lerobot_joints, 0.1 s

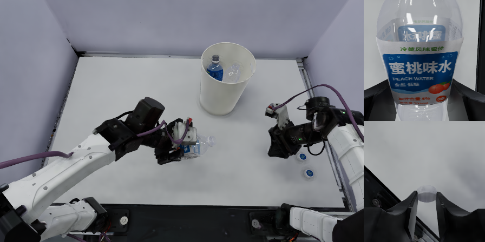R joints -8 76 61 -68 -29 -47, 220 -276 134, 17 47 -87, 68 -69 -24, 27. L joints -40 76 58 -33 34 35, 203 39 164, 5 -75 -66, -100 -5 -1, 54. Camera -27 29 799, 47 0 -88, 2 -100 1
{"right_j1.pos": -7.7, "right_j2.pos": 76.5, "right_j3.pos": 60.5, "right_j4.pos": -67.8, "right_j5.pos": -28.7, "right_j6.pos": -47.2, "right_grip.pos": 29, "left_j1.pos": -39.9, "left_j2.pos": 75.6, "left_j3.pos": 57.8, "left_j4.pos": -33.5, "left_j5.pos": 34.0, "left_j6.pos": 35.4, "left_grip.pos": 58}

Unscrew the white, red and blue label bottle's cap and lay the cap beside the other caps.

{"right_j1.pos": -13.2, "right_j2.pos": 79.8, "right_j3.pos": 56.8, "right_j4.pos": -65.1, "right_j5.pos": -20.7, "right_j6.pos": -47.4, "right_grip.pos": 0, "left_j1.pos": -39.9, "left_j2.pos": 75.6, "left_j3.pos": 57.8, "left_j4.pos": -33.5, "left_j5.pos": 34.0, "left_j6.pos": 35.4, "left_grip.pos": 16}
